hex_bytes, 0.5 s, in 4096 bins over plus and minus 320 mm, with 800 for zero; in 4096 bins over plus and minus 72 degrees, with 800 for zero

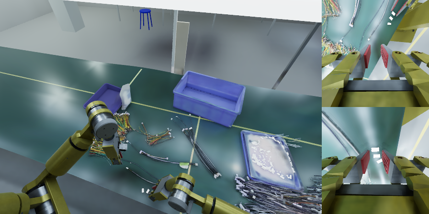R -48 892 231, -39 91 13, -50 -9 -86, 28. L -200 699 319, 0 100 0, 11 0 -99, 24. Base. Camera 928, 0 73 69, 100 1 0

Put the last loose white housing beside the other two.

9067BB6198007FF7FFA39800800800800800800B1E800800802
